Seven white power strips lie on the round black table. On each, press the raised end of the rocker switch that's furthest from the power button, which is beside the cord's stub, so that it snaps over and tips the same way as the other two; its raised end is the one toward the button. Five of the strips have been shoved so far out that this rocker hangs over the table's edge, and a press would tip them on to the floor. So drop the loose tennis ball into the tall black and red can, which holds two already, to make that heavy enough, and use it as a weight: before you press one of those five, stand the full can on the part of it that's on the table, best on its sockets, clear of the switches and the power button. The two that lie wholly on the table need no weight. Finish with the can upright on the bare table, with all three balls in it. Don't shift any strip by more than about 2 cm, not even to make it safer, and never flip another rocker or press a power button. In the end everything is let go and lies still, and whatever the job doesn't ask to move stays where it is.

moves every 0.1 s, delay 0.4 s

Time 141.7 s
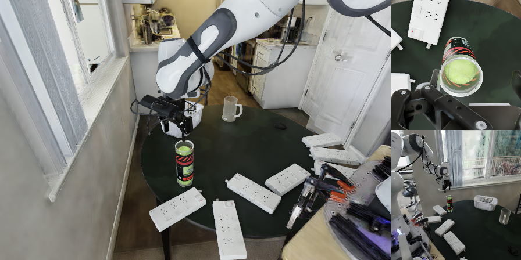C533 R477616414499600498422500562087e564490359

R509502501
R507501501
R505499501
R502498501
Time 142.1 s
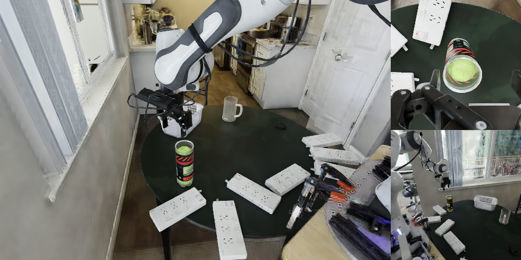C533 R478611412499600498422501562087e565486357

hold
hold
hold
hold
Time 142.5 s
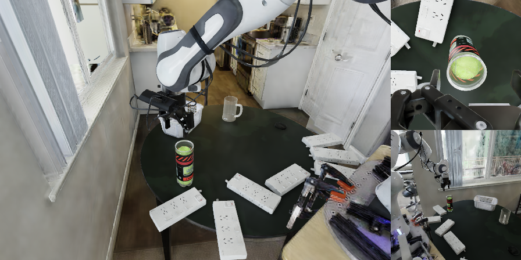C533 R479612412501600499423501563087e565486357

hold
hold
hold
hold
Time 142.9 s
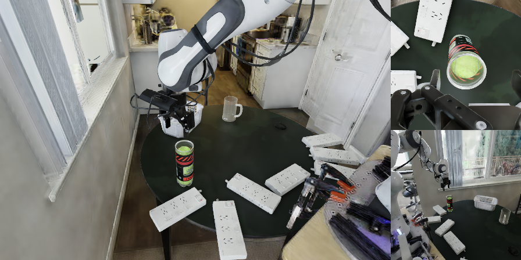C533 R480611412500600500423500564087e566485356

hold
hold
hold
hold
